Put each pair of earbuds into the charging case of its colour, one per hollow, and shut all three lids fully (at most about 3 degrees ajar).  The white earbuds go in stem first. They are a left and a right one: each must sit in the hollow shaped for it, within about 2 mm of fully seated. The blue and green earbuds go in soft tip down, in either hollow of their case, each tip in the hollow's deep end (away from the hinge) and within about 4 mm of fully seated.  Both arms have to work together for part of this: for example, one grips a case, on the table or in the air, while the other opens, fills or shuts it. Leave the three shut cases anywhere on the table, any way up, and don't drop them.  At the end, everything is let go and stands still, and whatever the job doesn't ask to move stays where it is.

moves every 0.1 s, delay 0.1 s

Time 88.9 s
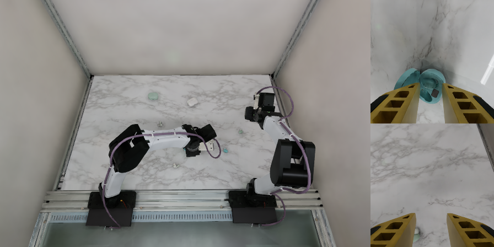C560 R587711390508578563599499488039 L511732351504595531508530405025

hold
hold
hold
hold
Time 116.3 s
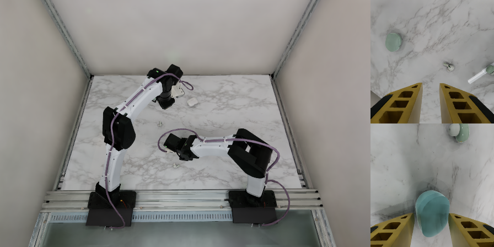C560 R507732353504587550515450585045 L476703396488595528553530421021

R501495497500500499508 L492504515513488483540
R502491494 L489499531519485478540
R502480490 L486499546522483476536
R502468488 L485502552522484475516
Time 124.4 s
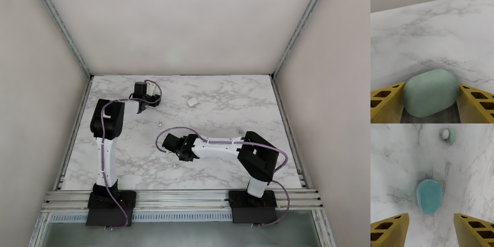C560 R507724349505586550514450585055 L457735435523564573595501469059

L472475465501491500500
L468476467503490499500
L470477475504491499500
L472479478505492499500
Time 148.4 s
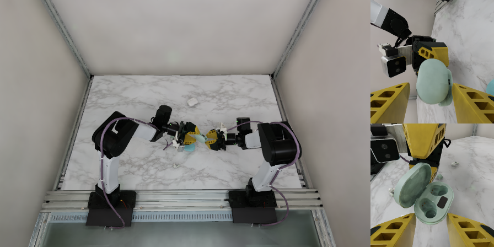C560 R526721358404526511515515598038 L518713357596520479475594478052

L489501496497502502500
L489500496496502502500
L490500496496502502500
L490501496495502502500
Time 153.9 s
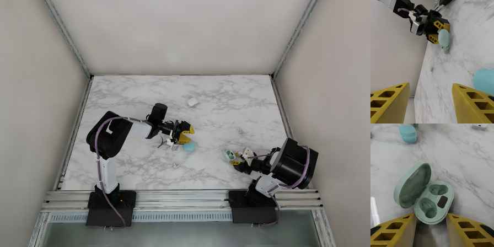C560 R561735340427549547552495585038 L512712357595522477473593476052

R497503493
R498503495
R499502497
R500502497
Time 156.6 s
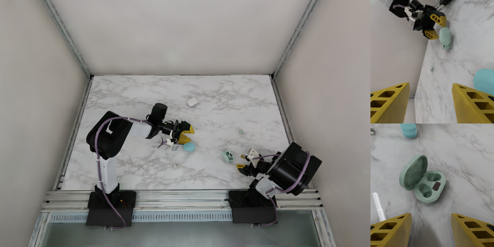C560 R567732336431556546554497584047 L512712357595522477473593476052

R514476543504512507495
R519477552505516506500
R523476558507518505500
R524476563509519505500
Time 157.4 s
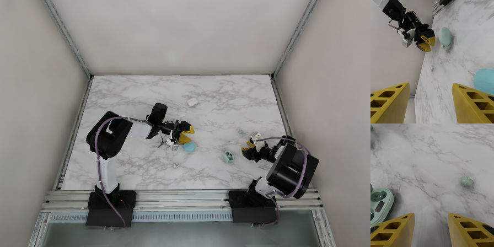C560 R576729355444558559573501568042 L512712357595522477473593476052

R508485541509509505500
R505486538510507504500
R503486534511506504500
R501487529510505504500
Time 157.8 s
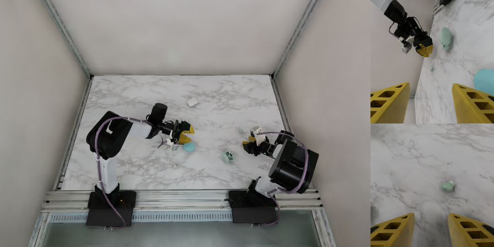C560 R579730363450558565580501560042 L512712357595522477473593476052

R499488525510503504500
R499487523510502504500
R498487522510502503500
R497487521509501503500
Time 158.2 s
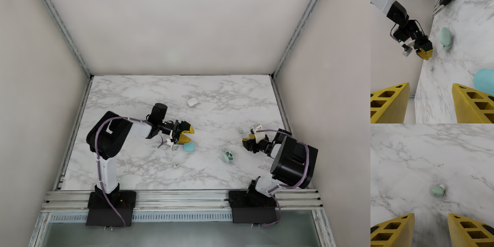C560 R580731367455557568583500555042 L512712357595522477473593476052

R496486518509500503500
R497486516509499504500
R496485514509498504500
R495485512509497504500
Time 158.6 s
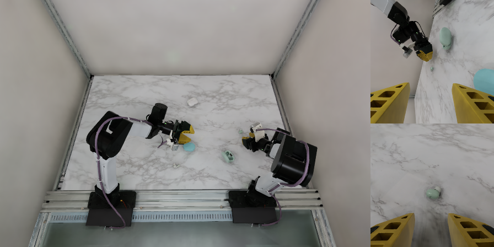C560 R580731369457557570585500552042 L512712357595522477473593476052

R495485511509496504500
R494485511509496503500
R494485510509496503500
R495486509508496503500
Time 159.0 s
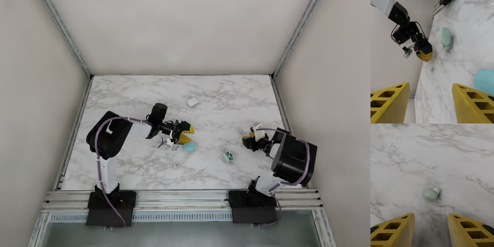C560 R580731370457556571585500552042 L512712357595522477473593476052

R496488507507497502500
R497492505504498501500
R499495503503499500500
R500498502
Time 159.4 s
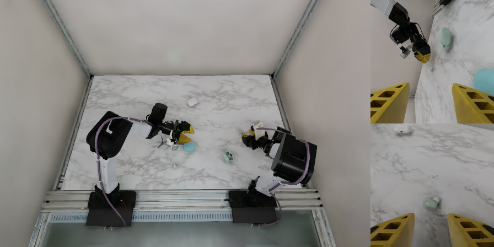C560 R579728371454551573584499554042 L512712357595522477473593476052

R501499501
hold
hold
hold
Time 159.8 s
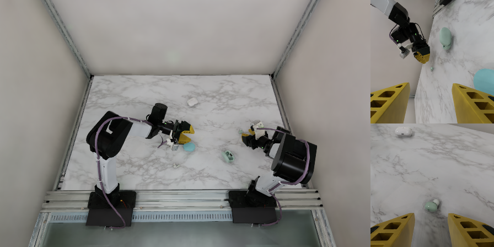C560 R579728372454550573584498555042 L512712357595522477473593476052

R500502501
R499503501
R496508505500503501500
R495513508500505502500
R496514508500505501500
R500511508501506500500
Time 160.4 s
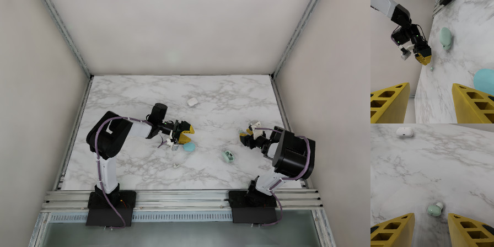C560 R577729373452549573583500555042 L512712357595522477473593476052

R503506510502506499500
R503507509502506499500
R503508507501505498500
R502509506501505498500
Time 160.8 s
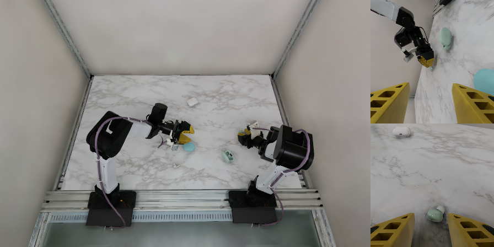C560 R576733375453548574585502553042 L512712357595522477473593476052

R503506504501504498500
R503505503500504498500
R504505502500504498500
R504506502500503498500
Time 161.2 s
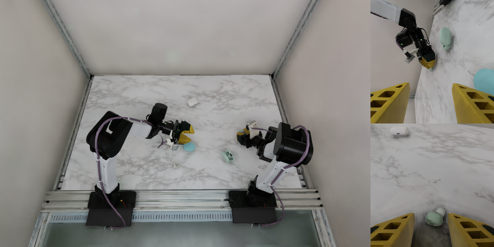C560 R575734377454547575586501552042 L512712357595522477473593476052

R503507501499503498500
R504505501499503498495
R504503501500503498495
R504503501500503498492
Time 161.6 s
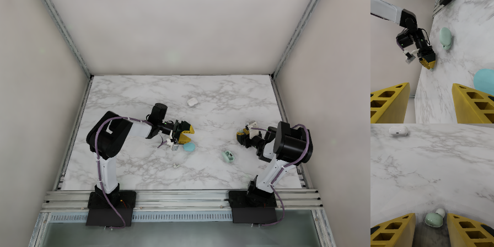C560 R575734377454547575586501552040 L512712357595522477473593476052

R504504500499503498492
R504504500499503498495
R503504499499502498500
R502503499
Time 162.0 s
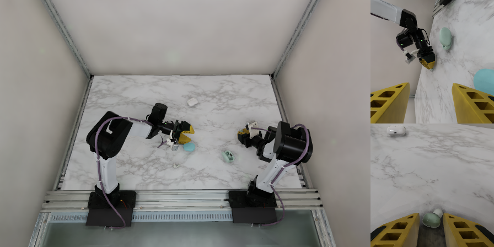C560 R576735378456547576586500550030 L512712357595522477473593476052

R501503499
R500501499
R500500499500500500495
R499500500500500500495
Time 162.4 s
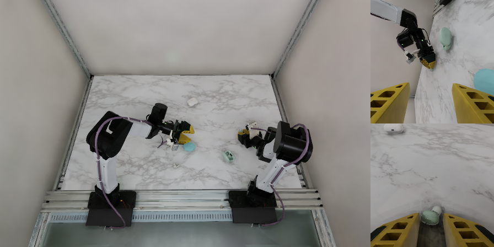C560 R576735377457548576587500549029 L512712357595522477473593476052

R499499500500500500492
R500499500500500500494
hold
hold
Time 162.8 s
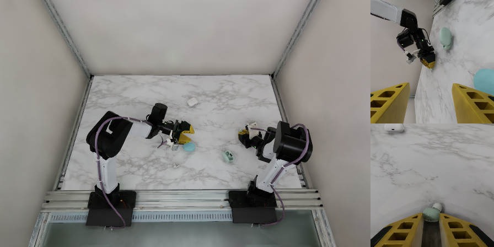C560 R576736377457549576587500549021 L512712357595522477473593476052

hold
hold
R500499500500500500495
R500499500500500500495
R500499500500500500492
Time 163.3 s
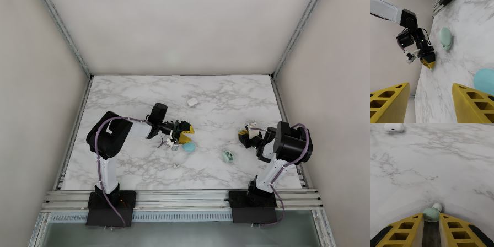C560 R576736377457549576587500549020 L512712357595522477473593476052

R500499500500500500495
R500499500500500500495
R500499500500500500506
hold
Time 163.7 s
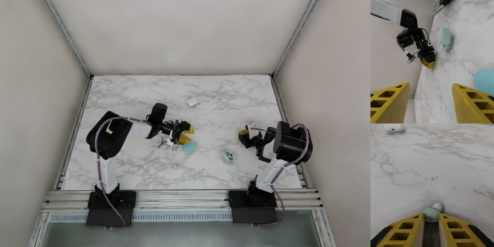C560 R576736377457549576587500549019 L512712357595522477473593476052

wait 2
R500493500
R500487500
R497482495495496497500
R493481489489493495500
R490486484483490492500
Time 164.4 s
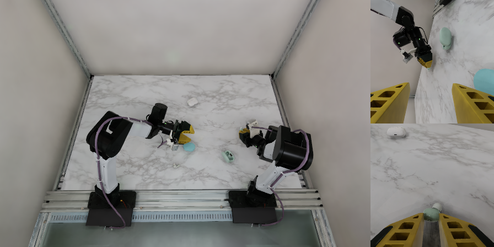C560 R576730377457549576587499550019 L512712357595522477473593476052

R487494480479487491500
R485506470473486490500
R484511463470486490500
R483508460471486489500
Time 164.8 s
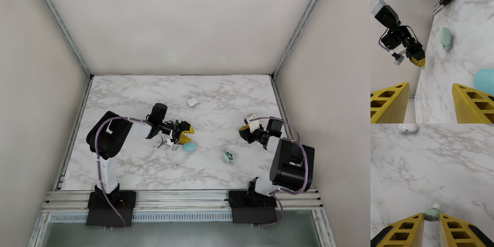C560 R572724374454563563581500559019 L512712357595522477473593476052

R483503460473485488500
R484500461474485488500
R486498461475485487500
R487498461475485487500
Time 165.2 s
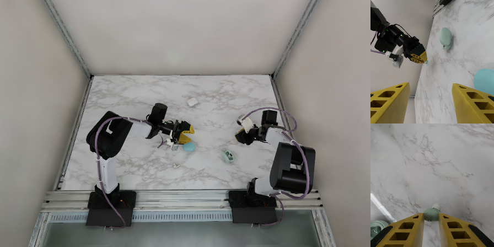C560 R567724367454578542573507568019 L512712357595522477473593476052

R487498460475486487500
R488499461475486488500
R489501461473486488500
R491504463472486488500
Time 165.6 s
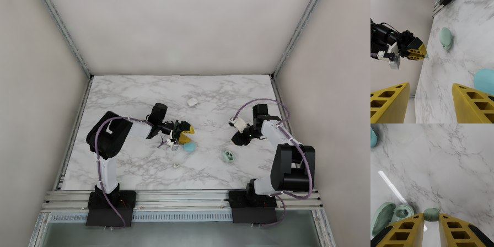C560 R561721358460590517562513577019 L512712357595522477473593476052

R492504464473486487500
R494504465473486487500
R496503467474486487500
R500502474479490490500
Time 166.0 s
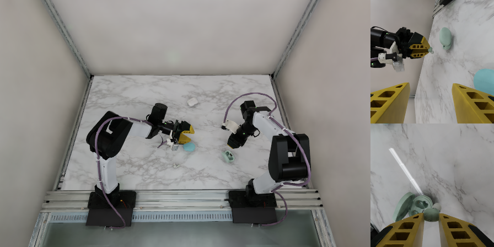C560 R556722351469595492553524581019 L512712357595522477473593476052

R502504476481491491500
R502505478482492492500
R500506480482491492500
R501504483485493494500
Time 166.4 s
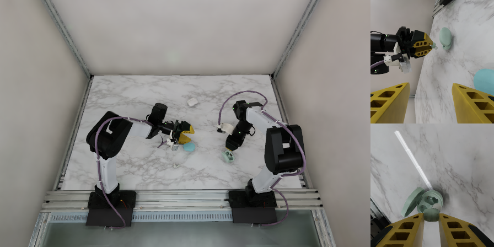C560 R555724347477595477549531581019 L512712357595522477473593476052

R503503486488495496500
R504504489491496497500
R503505491492497498500
R503506491492497498500
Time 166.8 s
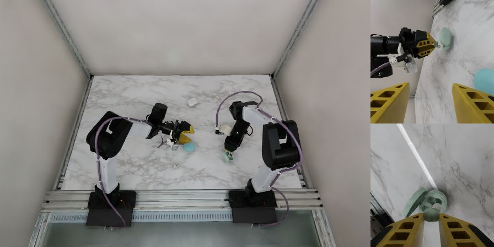C560 R555725346480594472547534581019 L512712357595522477473593476052

R502506492493497498500
R502505492493497498500
R502505492494497498500
R502504492494497498500
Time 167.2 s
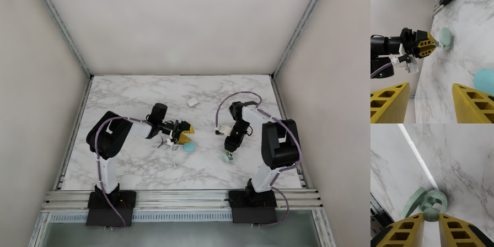C560 R555726346481594471547535581019 L512712357595522477473593476052

R502504492494497499500
R502504492494497499500
R501504492494497499500
R501503493494498499500
R501501494495498499500
R501498495497499499500
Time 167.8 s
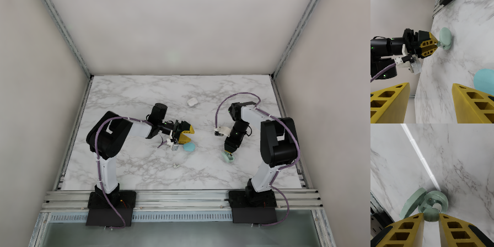C560 R555727345482593468546537581019 L512712357595522477473593476052

R501497497
R500497498
R500497500
hold
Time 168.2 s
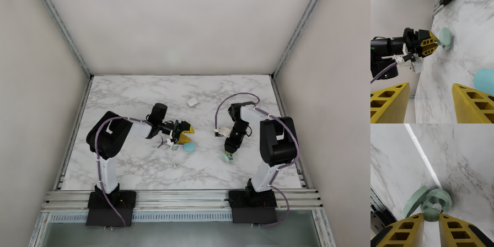C560 R555727344483592466546538580019 L512712357595522477473593476052

hold
hold
hold
R501500501503499503500
R503501501507497505500
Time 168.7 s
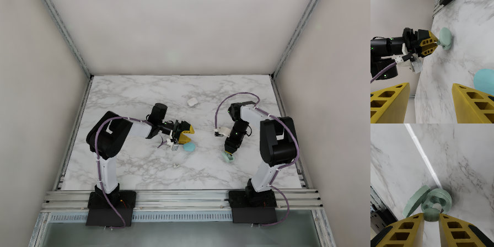C560 R555727344483592465545539580019 L512712357595522477473593476052

R503501502508497506500
R502501502509496507500
R501501505509498507500
R499502505508498506500
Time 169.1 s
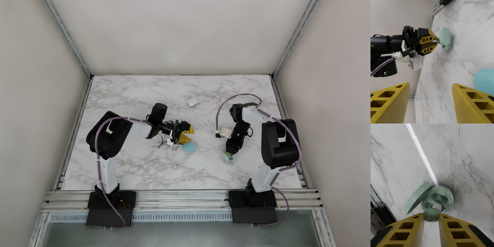C560 R556727343482593467541538583019 L512712357595522477473593476052

R498505505507499505500
R496507505506500505500
R496508505505501505500
R495509505505501505500
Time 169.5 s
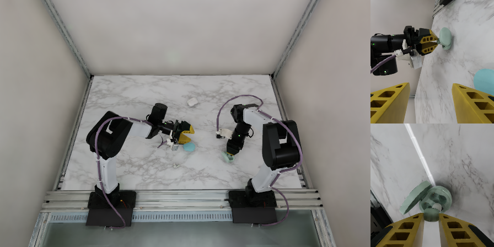C560 R557727343481593469538536585019 L512712357595522477473593476052

R495509505505501504500
R496510504504501504500
R496509504503501504500
R496509503503501504500
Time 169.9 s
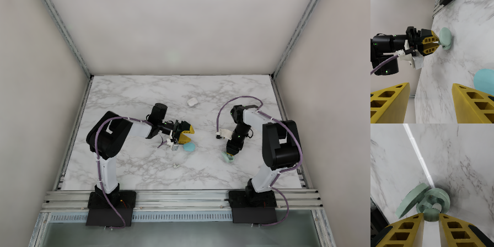C560 R556729343481594471538534586019 L512712357595522477473593476052

R496509502503501504500
R496509502502501504500
R496507502502502504500
R496506503502501504500
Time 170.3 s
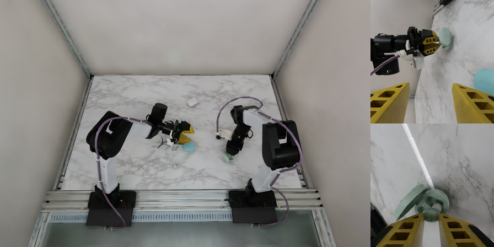C560 R556730343481594472538534586019 L512712357595522477473593476052

R496506502502501504500
R496506502502501504500
R497505502501502503500
R498503502
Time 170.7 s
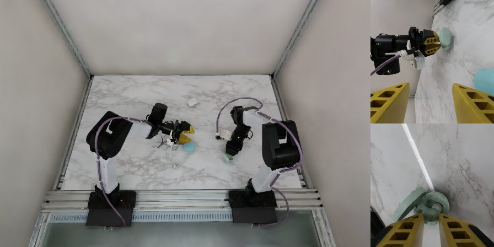C560 R556730343480594472537534587019 L512712357595522477473593476052

R499502502
hold
hold
hold
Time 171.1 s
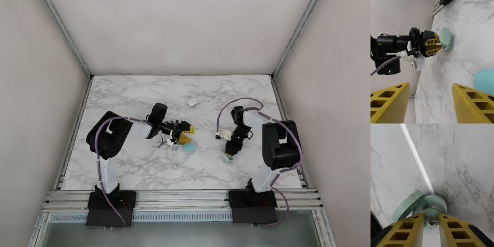C560 R555731344477594474538533587019 L512712357595522477473593476052

hold
R501500499500500499514 L491500505500497500500
L481500509500495500500
L473500513500493500500
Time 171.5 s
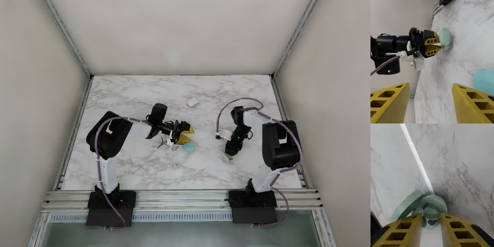C560 R555731344477594474538533587028 L511713357595522478473593475052

R500500500500500499492 L469496517502492499500
R503494500499500499495 L469495515502492499500
R505488500499500499495 L469497512501491499500
R506478501 L469498511500491499500
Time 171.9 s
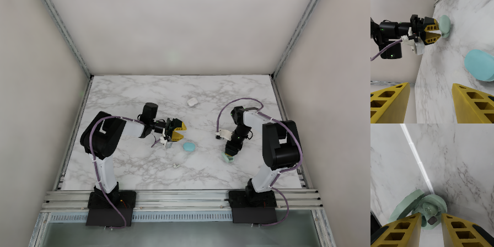C560 R555731344477594474538533586026 L502713362597522488475593473052

R507467503 L469497512501490499500
R492464506502500500516 L472495513502491499500
R477465506503500501516 L475494512502492499500
R466467504504501502508 L478494512502493499500
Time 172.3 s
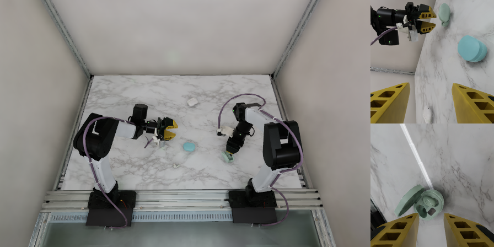C560 R556726346477594474539533586036 L493714366597523498478593469052

R457471506507503505500 L479495511502494499500
R455474509510507508500 L479496511502494499500
R454476514514510509500 L478496510502494499500
R451478520516511511500 L478497509502494499500
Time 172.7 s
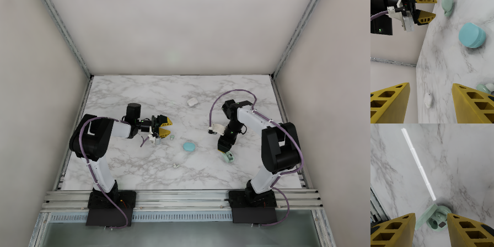C560 R544721347475594478538531587040 L486713369597523505480593468052

R448481522517511511500 L478496508502494499500
R448484522516511511500 L478496508502494499500
R462487519513509509500 L485495506503496499500
R462487519513509510500 L485495506503496499500
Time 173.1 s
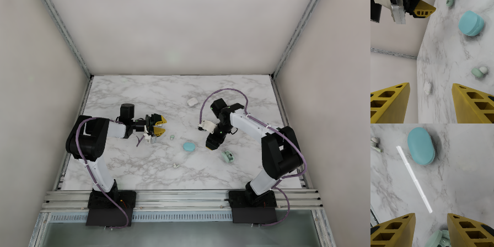C560 R530719350468594491543522588040 L480714372597523513482592466052

R459487521515509510500 L484495507503495499500
R450486522517509511500 L479496509502494499500
R460485520515507510500 L484495507502495499500
R462486524515509510500 L484495507502495499500
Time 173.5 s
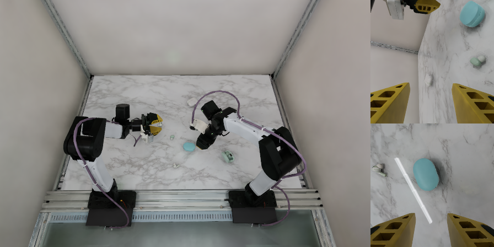C560 R519719352463593500546519587040 L475713374596523518484593466052

R460489526516511510500 L484495507502495499500
R453491528518511511500 L480496509502493499500
R460492523515508509500 L484496508501495499500
R460496526516510510500 L483496507501495499500
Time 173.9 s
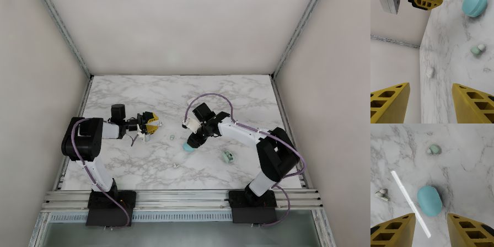C560 R509719355457590511550513586040 L470713377595522524486593466052

R461499528517512511500 L483495508501496499500
R459500527517511511500 L481496509500496499500
R464495525515509511500 L485496507
R469493527515509511500 L488495506500499499500
